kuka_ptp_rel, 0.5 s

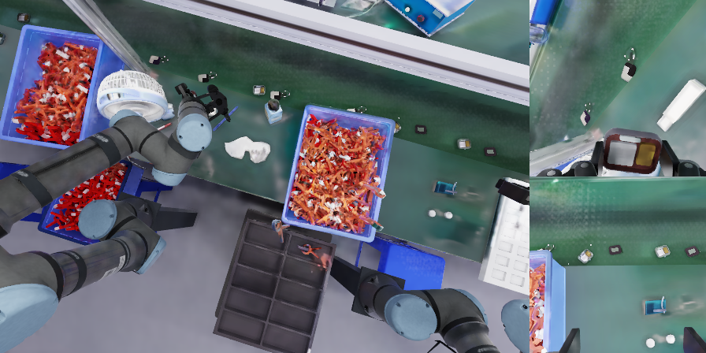R joints -72 -53 -113 -77 82 17, 375 -528 422, 47 2 -88, 0 -100 -2, 88. L joints -111 -84 -131 -31 126 32, 438 335 217, 52 43 -74, -51 -54 -67, 52. Camera 149 1 1008, 15 4 -99, 29 -96 0

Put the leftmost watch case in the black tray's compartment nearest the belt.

L: PTP_REL {A1 -15.42, A2 -1.29, A3 -2.57, A4 -5.72, A5 1.49, A6 3.69}
L: GRIP(12.1)
